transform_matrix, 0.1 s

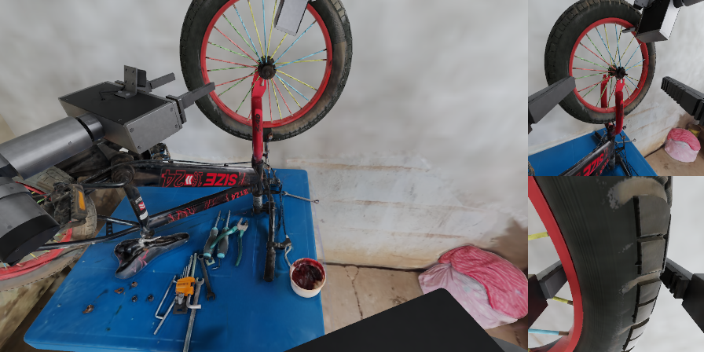R 783 -311 744, 95 -32 0, -10 -31 95, 66. L 610 -38 600, 63 -78 5, -78 -63 0, 91. Base. Head -19 38. Camera 135 -19 748, 74 -26 -62, -32 -95 0
right matrix: 0.306 -0.105 0.946 0.783 0.894 -0.309 -0.324 -0.311 0.326 0.945 -0.001 0.744; gripper: 0.066
left matrix: -0.032 -0.777 0.628 0.610 0.042 -0.629 -0.776 -0.038 0.999 0.002 0.052 0.600; gripper: 0.091
base: 0.000 0.000 0.000
head: -0.328 0.668

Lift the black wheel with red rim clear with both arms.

right matrix: 0.306 -0.105 0.946 0.786 0.894 -0.309 -0.324 -0.300 0.326 0.945 -0.001 0.741; gripper: 0.040
left matrix: -0.034 -0.778 0.627 0.610 0.041 -0.628 -0.777 -0.038 0.999 0.000 0.053 0.600; gripper: 0.092
